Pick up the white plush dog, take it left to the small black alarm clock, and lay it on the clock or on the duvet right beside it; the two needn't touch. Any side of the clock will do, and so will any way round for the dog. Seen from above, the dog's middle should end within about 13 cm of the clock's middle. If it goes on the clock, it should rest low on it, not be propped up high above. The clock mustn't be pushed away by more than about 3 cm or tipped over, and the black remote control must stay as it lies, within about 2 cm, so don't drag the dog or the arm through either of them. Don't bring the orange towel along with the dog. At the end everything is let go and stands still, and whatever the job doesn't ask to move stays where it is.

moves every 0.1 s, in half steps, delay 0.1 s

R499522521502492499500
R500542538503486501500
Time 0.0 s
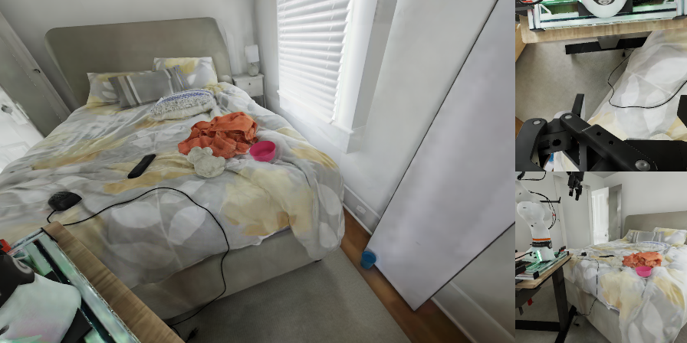C536 R433484328489597477421505561088e382429242

R498582575507474501500
R499612602508464503500
R495634622511456503500
R495644629509452504500
R494646632509450504500
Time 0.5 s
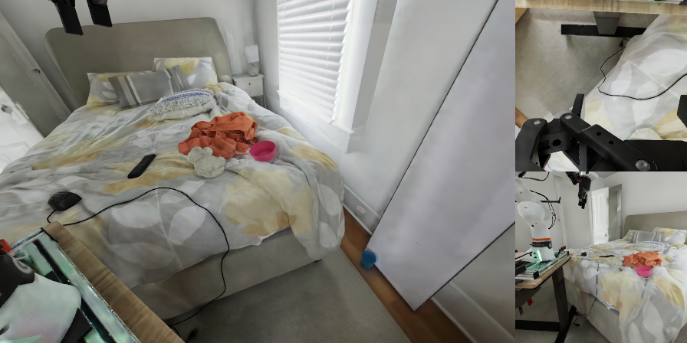C536 R434500342494598480412504547088e386426248

R494646632512450505500
R495644633512450505500
R495642633512452505500
R496642635511452503500
R498642636511450503500
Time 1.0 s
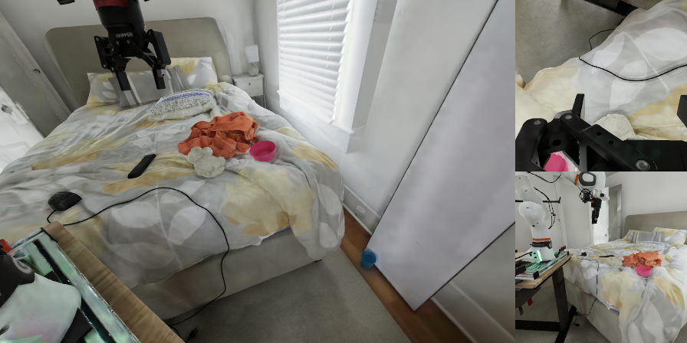C536 R433526365497599486402500519088e397421267

R501642637510450502500
R504640642510448502500
R506640646510448502500
R506642650510448502500
R507644652512450501500
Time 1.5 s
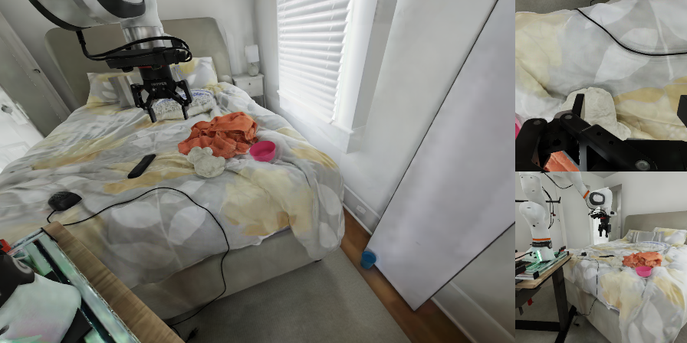C536 R432552387499600493401498489088e408424293

R505644653512450501500
R504638647510456502500
R503630640507464501500
R505608623506476499500
R506588607504484500500
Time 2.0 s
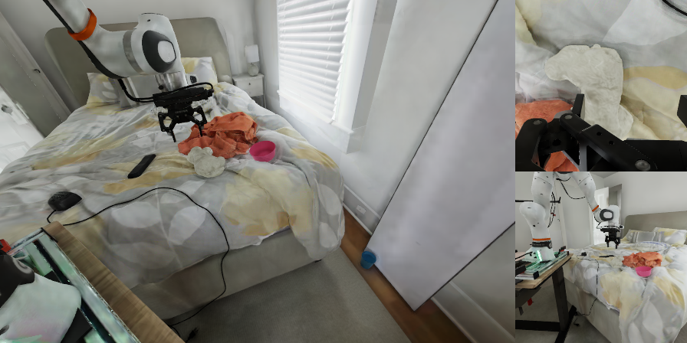C536 R431577409499600498407498464088e418437319

R508554577504490498500
R510526554504494498500
R511506535504496495500
R512496523504496495500
R511494517503496496500
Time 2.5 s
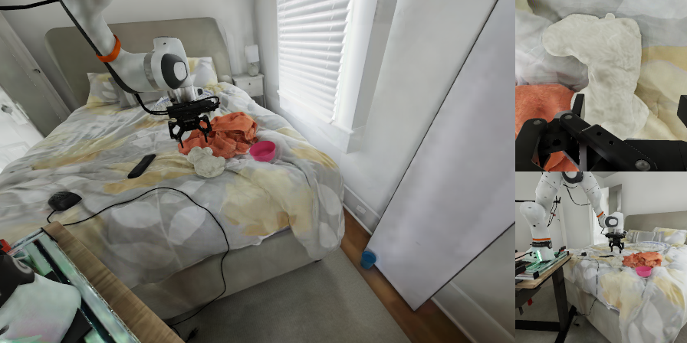C536 R431587419498600498408497461088e422447329

R509494513503496496500
R508496512
R505500506
R504502503
hold
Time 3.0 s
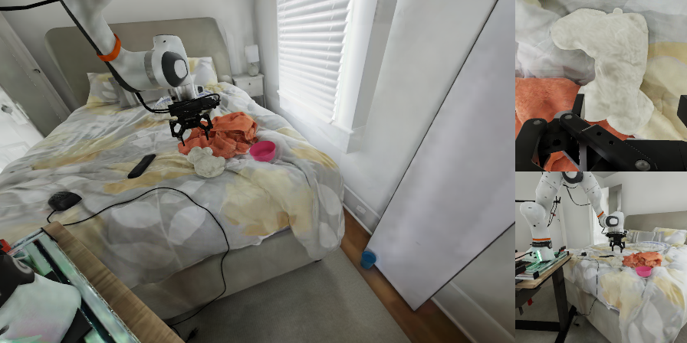C536 R432586421499600499409499459088e421447329

hold
hold
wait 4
R502514490
R505528479
R507562474
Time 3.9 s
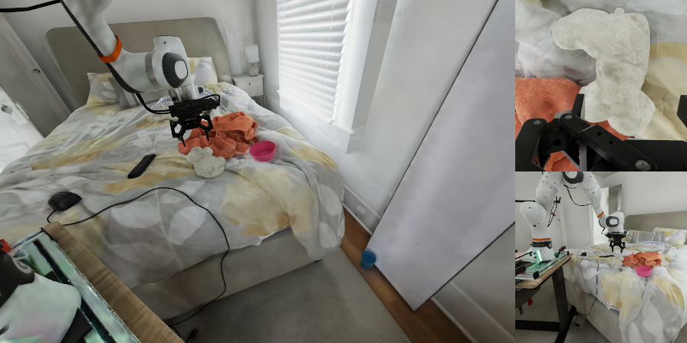C536 R432587421499600500409499459088e421448330

R506590468
R501602472
R498602479
R496584488
R496566497
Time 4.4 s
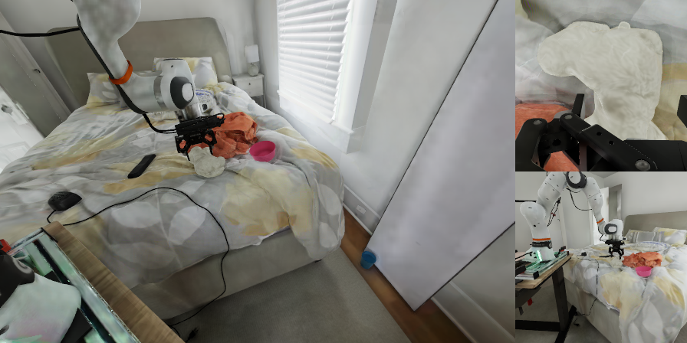C536 R433602417499600499409499458088e423454335

R497536504499502498460
R499516507501504497460
R499502507501504497460
R500496504502504499460
R499496503500504500460
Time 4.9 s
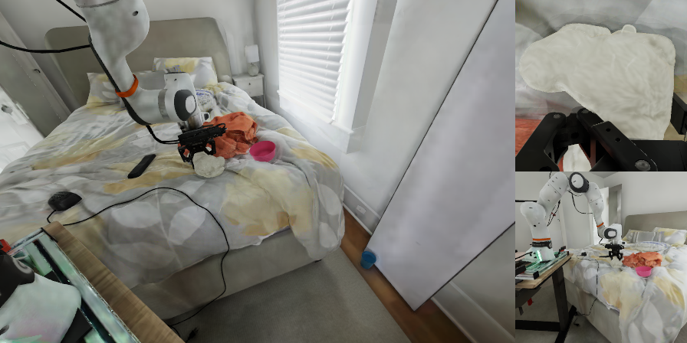C536 R433609417499600499409499458063e424459338

R499498498500504500460
R499498498500504500460
R499498498500504500460
R499498498500502500460
hold
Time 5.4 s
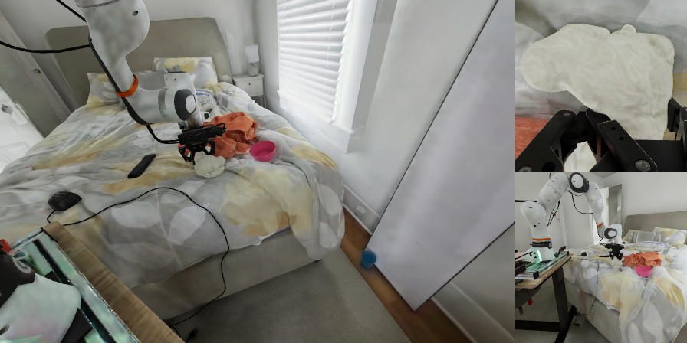C536 R433609417500600500409499459055e424459338

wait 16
R496476497
R496454497
R490412494
R486376489
R455356478496498500490
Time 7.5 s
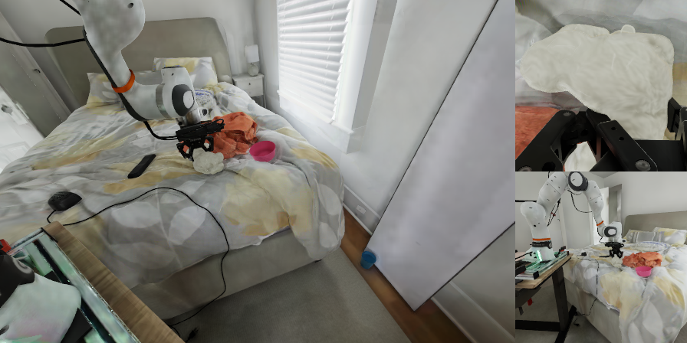C536 R432603418500600502409500459055e423455336

R423350468496494500490
R380384456494490501490
R349420448494490501490
R331460443494488501490
R325484444494488501490
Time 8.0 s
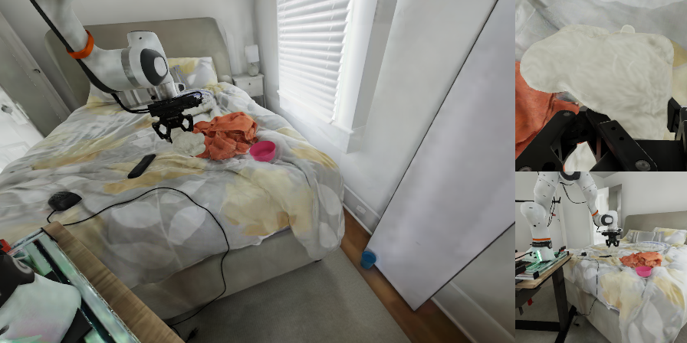C536 R415582416500600502412501453055e416441325

R328496450496488500490
R333498456497488499490
R337496463499488498490
R337494467499488498490
R337494472502488499490
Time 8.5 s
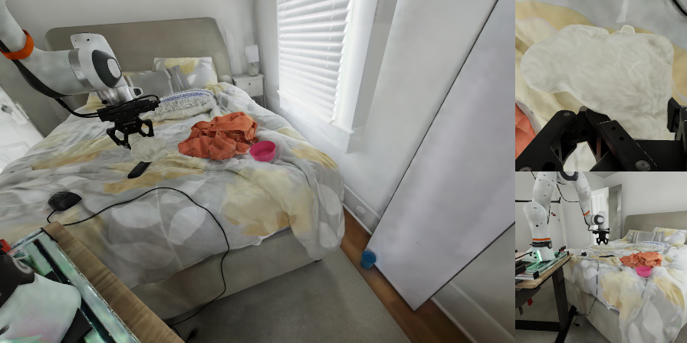C536 R381581407499600499417499444055e404438323

R337494472502488499490
R338502474501488497490
R337510476499488498490
R340532482499490498490
R341554488497490499490
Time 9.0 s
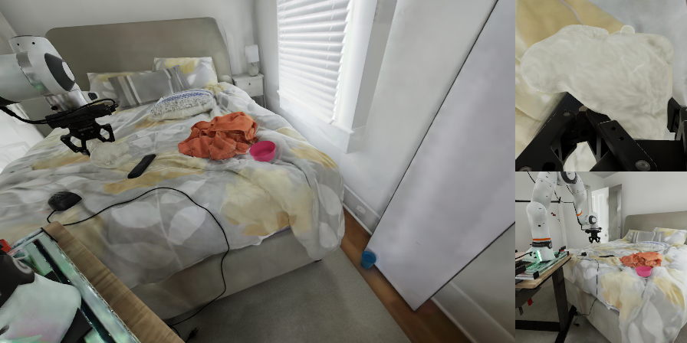C536 R349581399499600500423500436055e394439322

R362578495
R382592503
R412594512
R434588521
R460564527
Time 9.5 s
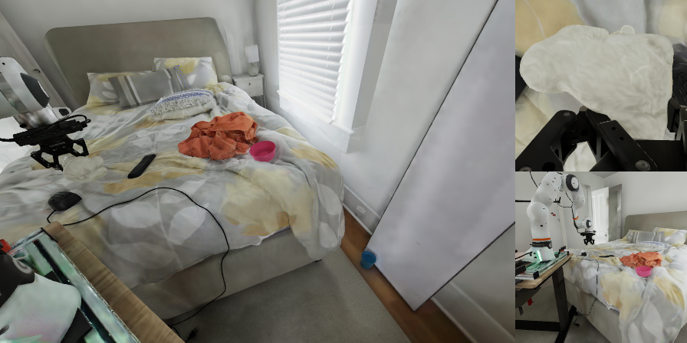C536 R326591393500600499426499433055e384446328

R477542530
R489524531
R492514529
R493510522
R494508510
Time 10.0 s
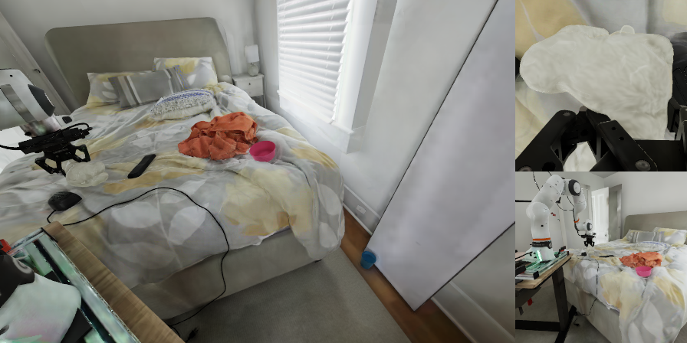C536 R323597395499600499425499434055e381451332

R496506502
R499504498
R503500496
R505498497
R505496497
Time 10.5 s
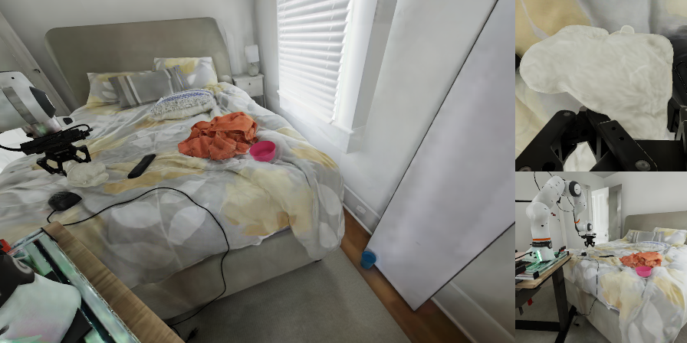C536 R322598397500600499425499434055e380453333

R503496496
R503496496
R503496496
R503496496
R503496496
R503496496
R505510497
R506526499
R506536499
R506544499
R501544502
R497542506
R491532509
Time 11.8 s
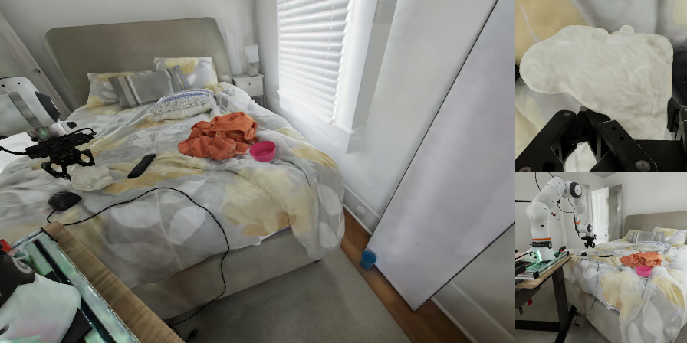C536 R324602395501600498425499434055e380455334

R489522513
R487516514505502504526
R486512512505500504526
R488512511505500504526
R488514511504500503519
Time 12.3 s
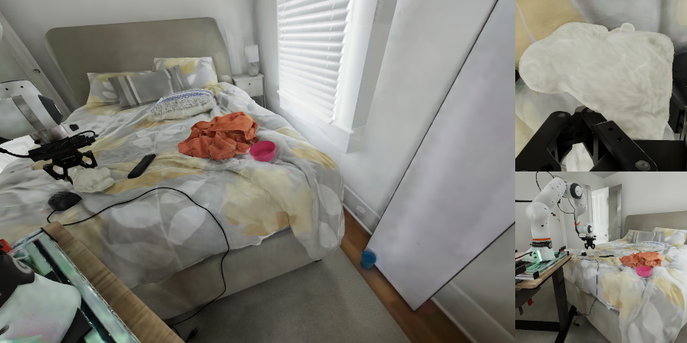C536 R324604396501600498425499434066e379456335

R491512509504500503510
R494510505
R496506505
hold
hold
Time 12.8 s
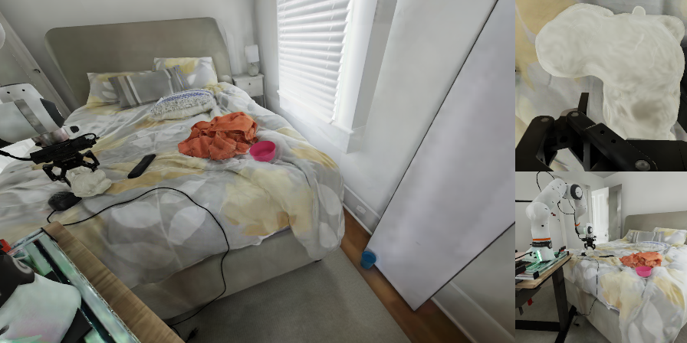C536 R323606397500600500425499434081e378458336

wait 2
R503498496
R503498496
R503476496499500498508
R503454496499500498508
R503414496499500498506
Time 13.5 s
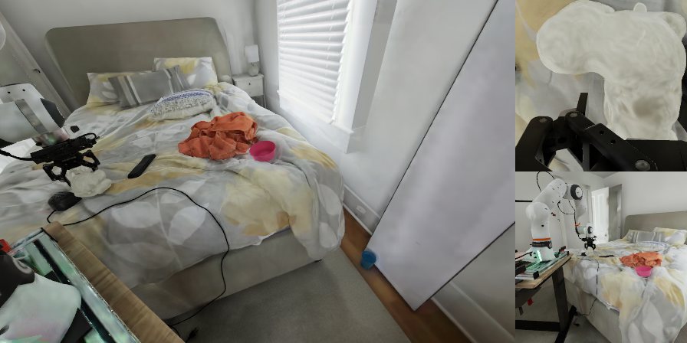C536 R323606397499600500425500434086e378457336

R503380494
R508360485
R513352477493502499500
R518368470493500499500
R523388466493498499500
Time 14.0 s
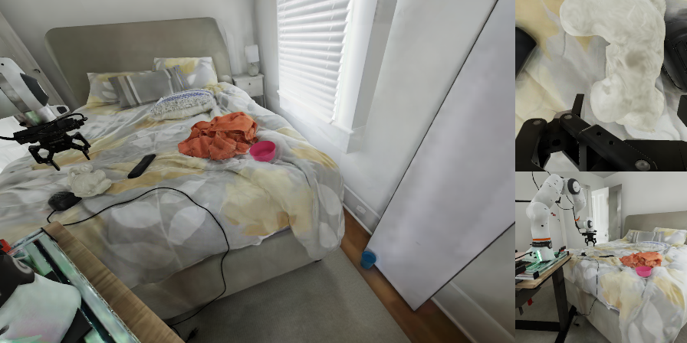C536 R320587401500600503424502435089e381449330

R522428464491496500500
R522460464491496500500
R518482466491496500500
R517494468491496500500
R514494470491496500500
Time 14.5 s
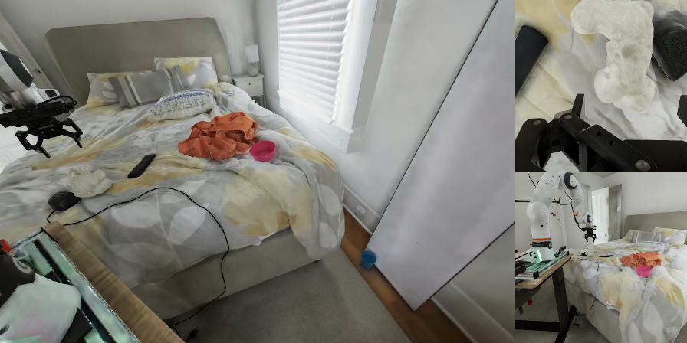C536 R321577400500600503424502435089e383442324

R513492473491496500500
R511490478494496501500
R509488486
R506490490
R502494495
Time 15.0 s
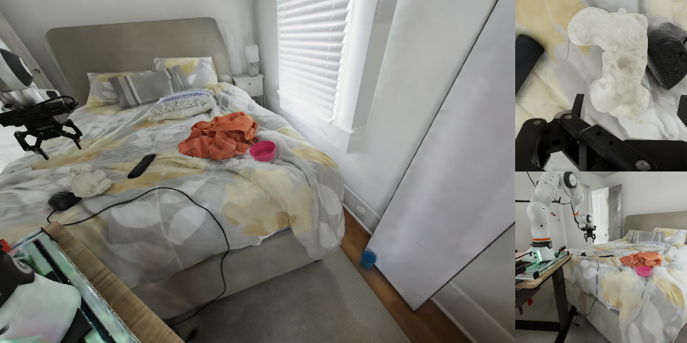C536 R323576397500600500425500434089e385441324

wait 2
R497504504
R497504504
R497504504
R497504504
R497504504
R497504504
R497504504
R497504504
R497504504
R497504504
R497504504
R498502505
R498502505
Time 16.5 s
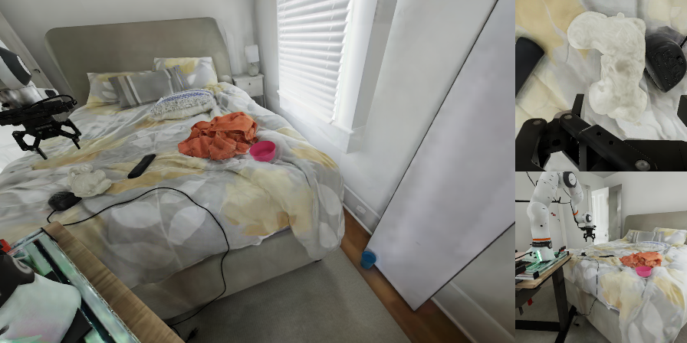C536 R323576396500600499425499434089e385440323

R498500505
R498500505
R498500505
R497500504
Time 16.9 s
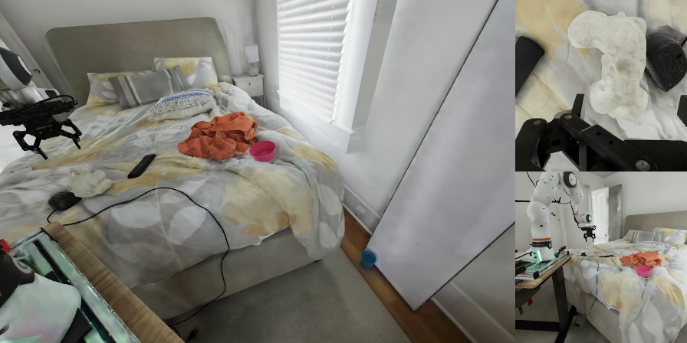C536 R323576397500600499425499434089e385441323

done
